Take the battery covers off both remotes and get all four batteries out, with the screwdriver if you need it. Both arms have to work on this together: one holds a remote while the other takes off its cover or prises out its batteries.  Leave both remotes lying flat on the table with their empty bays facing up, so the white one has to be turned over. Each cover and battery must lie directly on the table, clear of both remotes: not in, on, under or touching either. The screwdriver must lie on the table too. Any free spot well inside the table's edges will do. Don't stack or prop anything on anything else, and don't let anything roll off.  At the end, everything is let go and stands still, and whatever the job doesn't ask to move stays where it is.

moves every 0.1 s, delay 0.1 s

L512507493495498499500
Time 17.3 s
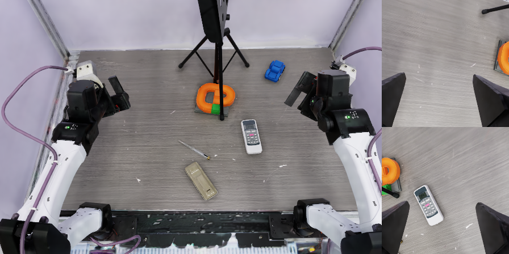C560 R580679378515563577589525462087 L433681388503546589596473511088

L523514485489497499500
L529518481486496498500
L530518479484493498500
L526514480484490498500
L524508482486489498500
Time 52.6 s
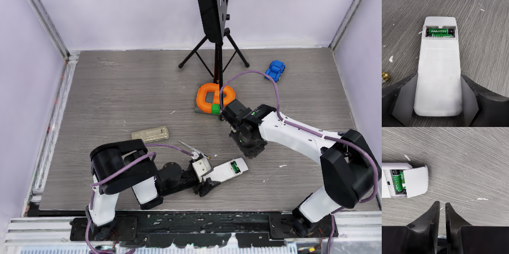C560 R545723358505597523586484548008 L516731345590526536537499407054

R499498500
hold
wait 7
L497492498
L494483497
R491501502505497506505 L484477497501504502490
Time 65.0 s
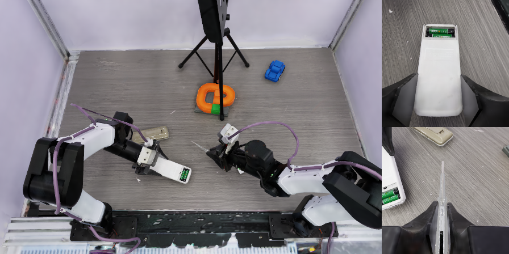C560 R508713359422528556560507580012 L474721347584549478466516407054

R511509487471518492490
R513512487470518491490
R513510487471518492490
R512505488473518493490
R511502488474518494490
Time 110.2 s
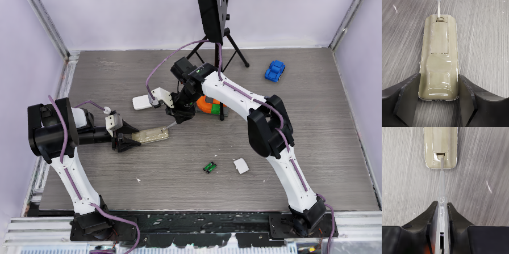C560 R480722390444582487476500597012 L447732382595524520521499402049

R502505498
R502505498
R502504498
R501502500
hold
hold
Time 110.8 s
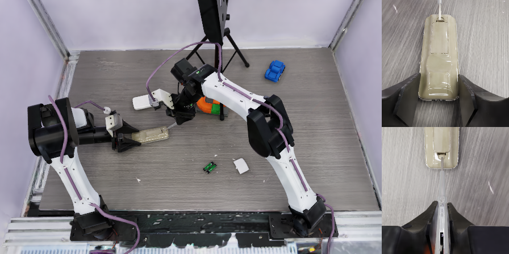C560 R480723390445582486475500597012 L447732382595524520521499402049

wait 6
R501501499
R500502499
R499503499
R497503499
R496503499
R495503498
R494502498
R493502498
R493501499
R494500500
R495499501
R495498502
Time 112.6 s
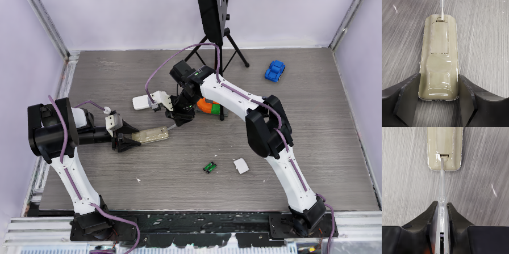C560 R480724389445582485475501597012 L447732382595524520521499402049

R495498501
R496498502
R497497501
R497496502
R498496502
R498497501
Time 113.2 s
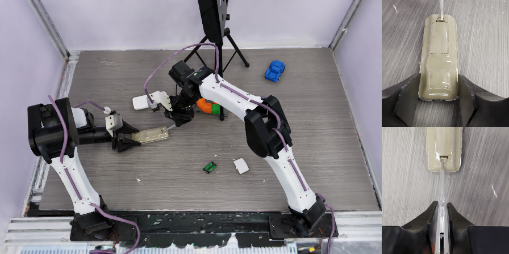C560 R479724389446583486476501597012 L447732382595524520521499402049

R498497500
R498497500
R498497500
R498497500
R498497500
R498497500
R498497500
R498498500
R498498500
R498498500
R498498500
R499498500
R499498500
R499498500
R499498500
R498497500
R498496500
R497495500
R497494500
R496493499
R496492499
R495492499
R495492499
R495491499
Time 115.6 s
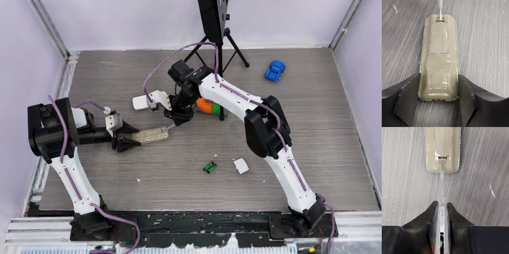C560 R479723389446583486476500597012 L447732382595524520521499402049

R495491499
R496489499
R497489499
R499489499
R500490499
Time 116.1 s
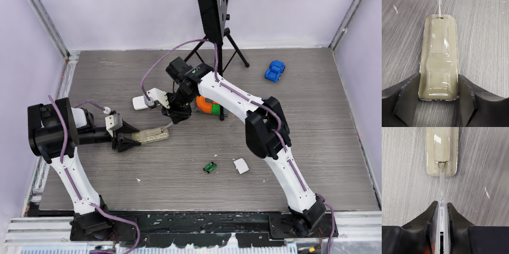C560 R477719389445582487475498597012 L447731382595524520521499402049

R501494499
R504500497497501498490
R508507495495501496490
R509510495494501495490
R509510495494501495490
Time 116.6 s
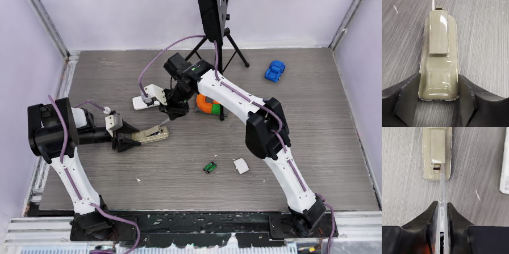C560 R475715390442581489475495597012 L447731382595524520521499402049

R509510496495501496490
R508512496495501496490
R507512497496501496490
R506510498497501497490
R504506499
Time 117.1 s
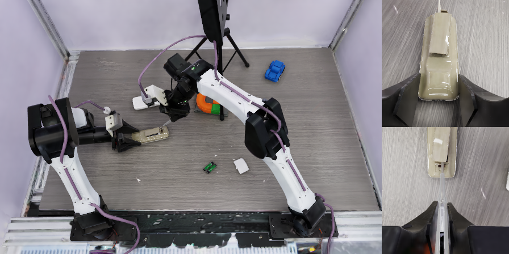C560 R476717388445583486475500597012 L447731382595524520521499402049

R502501501
hold
hold
R511497502499502500490
R522495503498504500490
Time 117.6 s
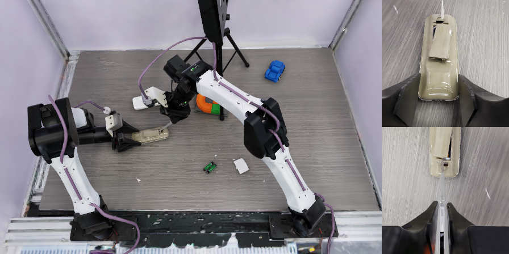C560 R477718388446583485475501597012 L447731382595524520521499402049

R523491502497509499490
R519479503497513501490
R511469503499515501490
R506467500499516501490
R505469499499517501490 L498491499497500500490
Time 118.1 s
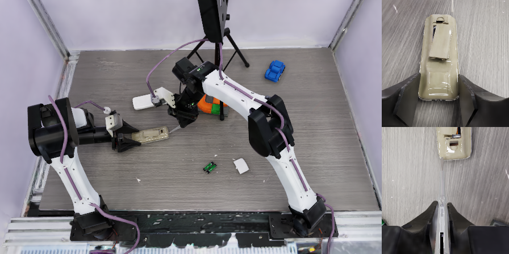C560 R484720386448584482488514598013 L447732382595524520521499402049

R506472499498518500490 L495481498494500500490
R506474499498519499490 L496479498487499500490
R505475501498519499490 L498481497481499500490
R506476501498519499490 L501489495474498500490
R506476501498519499490 L503494493469498500490
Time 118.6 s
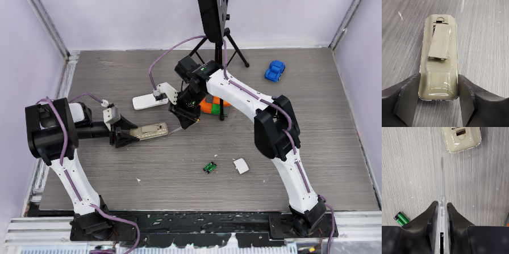C560 R487717382448584484508524597013 L447725383595525518522489403049

R507476501499519499490 L504497492467498500490
R507476501499519499490 L506498492466499500490
R507476501499519499490 L506500491465498499490
R506477502499519499490 L506503491464498499490
R506478502499520499490 L505507489462497498490
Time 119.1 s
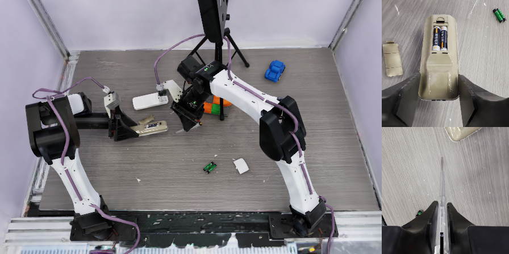C560 R489714379449585486529532590013 L447722385595529513524461411049

R506479502499520498490 L504507490462497498490
R506479502499520498490 L503506490463497498490
R506479503499519498490 L502505490464496498490
R507480502498519498490 L502504490464496498490
R507480501498519498490 L503504490464496497490
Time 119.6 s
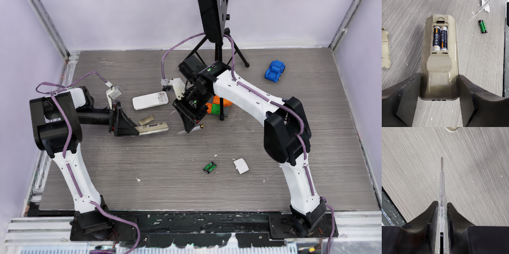C560 R491712376450586489548538579012 L448722385595529508526433431049

R508481500498520498490 L503504491464496497490
R509481500498520498490 L503505491464496497490
R509481500498520498490 L502504491463496497490
R508481502498519498490 L502503492464496497490
R508482502498520498490 L502503492464496497490
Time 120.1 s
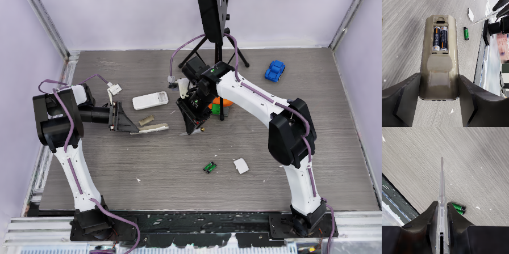C560 R493710373452587491565542563012 L448722385596527504526413459049

R508483502498520497490 L502502491464496497490
R510484500497520497490 L501503491471498498490
R509484501497519497490 L501503492479499499490
R510485500497519497490 L501503492493501501490
R511485500497520497490 L501503492504502503490
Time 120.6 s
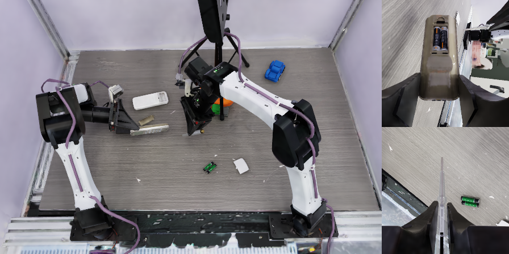C560 R495709371454588492578545544012 L448722384597525502524405481049

R511486499497520496490 L501503492513503505490
R511485499497520496490 L501502492519504506490
R510485500497519496490 L500500494524504507490
R511487500496519496490 L500502496527505508490
R511488500496520496490 L501505495527505508490
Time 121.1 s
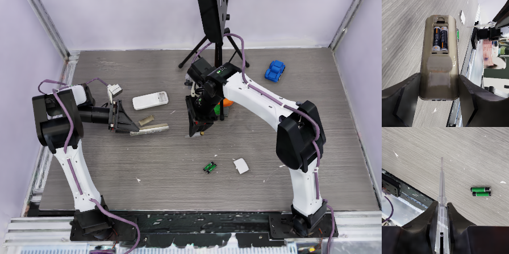C560 R496707369456590493587544523012 L448720383596528506528412463049

R512489499496520496490 L501506496527505508490
R512489499496520496490 L501507497528505508490
R511488499497519496490 L501507498528504508490
R511488500497519496490 L502507498528504508490
R511489500497519496490 L503507499529504508490
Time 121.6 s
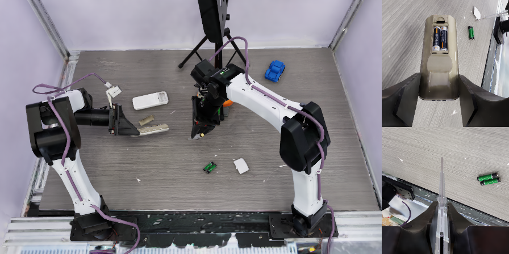C560 R498707366459591493591541499012 L449718381594533512533429438049

R511490500496519496490 L506507499529503509490
R512491500496520495490 L509508499529503509490
R512491501496520495490 L518509496527500509490
R512492500496520495490 L525510495525497508490
R512492500496519495490 L532512493522494507490
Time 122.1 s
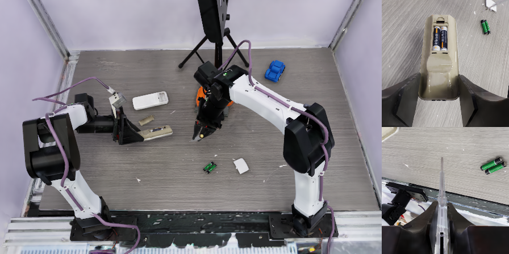C560 R500707364461592492590536476012 L455719375591536520536454418049

R512492500496519495490 L534510498522492507490
R512493500496519495490 L534507505522490506490
R512493500496519495490 L533504507522488505490
R513494500496519495490 L533501508523486505490
R512494500496519496490 L533499508523485504490
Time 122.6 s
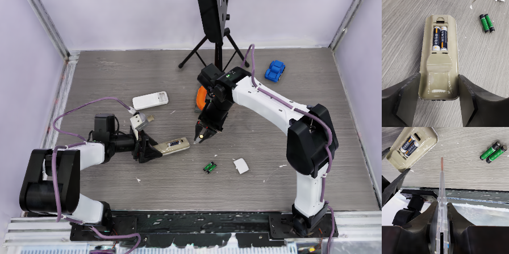C560 R502707363463593490585529455012 L470724365588539528540473412049

R513496500496519495490 L533496509524483503490
R512496501496519495490 L532494509525482502490
R511496502496518496490 L529492510524482501490
R511496502497517496490 L524490513522482500490
R511496502498515496490 L517490516519482499490
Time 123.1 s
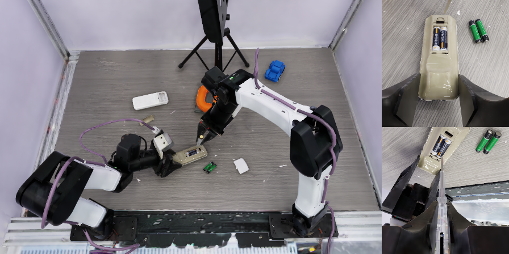C560 R504708361465593488575520436012 L486727358583539539545495411049

R508494502500510497490 L508489519516483497490
R507493503501508498490 L505489517514485497490
R508494503502507498490 L504489514513486496490
R508494502502507498490 L505489510512488496490
R508494502502507498490 L506490507511490496490
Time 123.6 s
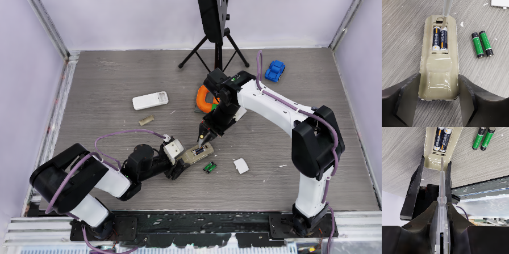C560 R505709360466593487568515428012 L491728358579535550552506415049

R507493503502506498490 L503490509510490496490
R507494504502505498490 L503489509509490496490
R507494504502505498490 L503489508509491496490
R507495504503505498490 L504490507509491496490
R507495503503504498490 L501490509508492496490
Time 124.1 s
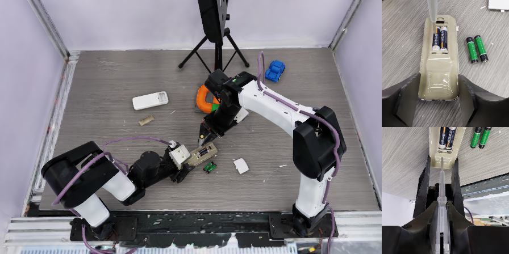C560 R505709361466593487565513425012 L494728357577534554554511416049

R507494503503503498490 L499489510507492495490
R506493503504502499490 L497489511506493495490
R506493504504501499490 L497489510505494495490
R506494503504501499490 L498489509505494496490
R505496503503501499490 L498489508505495496490
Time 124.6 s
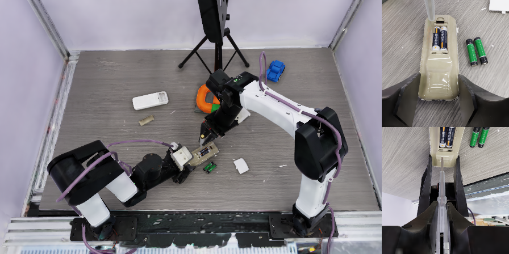C560 R506708361466594489563514424012 L494728357576533556556512418049

R503500501 L498489508505495496490
R502502500 L500490505504497495490
R501503500 L501491503503498496490
L502492501502499496490
L502493501502500497490
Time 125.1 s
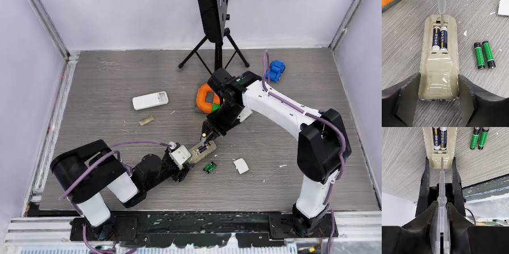C560 R507707361467594491563515423012 L494727359574529561560514421049

L501495500
hold
hold
hold
hold
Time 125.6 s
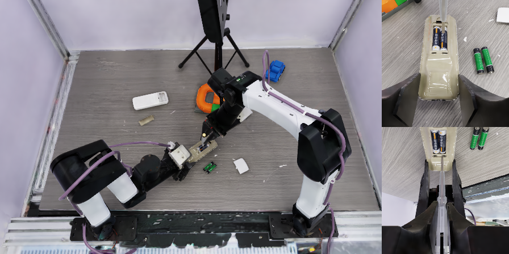C560 R507707361467594491563515423012 L494725359574527562560514421049

R497505498495498505490
R496508498492497509490
R494511497490497512490
R493510497492496510490
R491506497495496507490
R490501498498496506490
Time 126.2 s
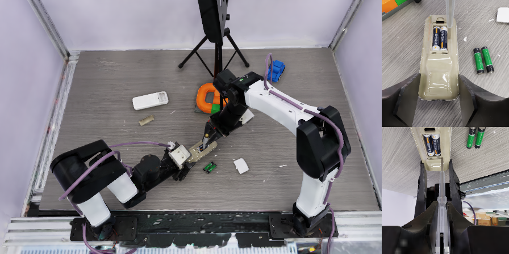C560 R508710361461591483562512422012 L494725359574527561560514421049

R491503499499497504490
R492507500499497504490
R492510500499498503490
R493512500499498503490
R493510499499498502490
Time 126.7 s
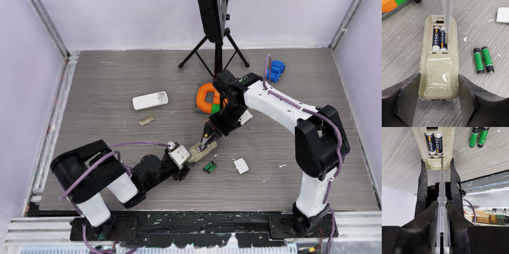C560 R507711361460590483562513422012 L494725359574527561560514421049

R493507499499498503490
R493505499499498503490
R494505499499498502490
R494504499498498502490
R494504499498498502490
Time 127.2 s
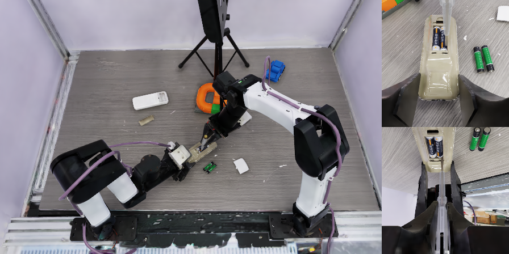C560 R507712361460590483562513422012 L494726359574528561560514421049

R495503499499498502490
R496500500
R497498500 L502497501
R498498500 L502497501
R499499500 L502497501
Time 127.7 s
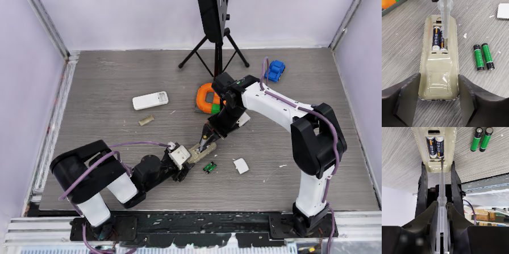C560 R506713361458589481562513423012 L493726359574529561560514421049

L502497501
L502497501
L502497501
L501497502
L501497502
L501497501
L502497501
L502497501
L501497501
L502497501
L502497501
L501497501
L501498501
L502498501
R498500499 L502497501
R495500498 L501498501
R495500498 L501498501
R496500500 L501498501
R499501502
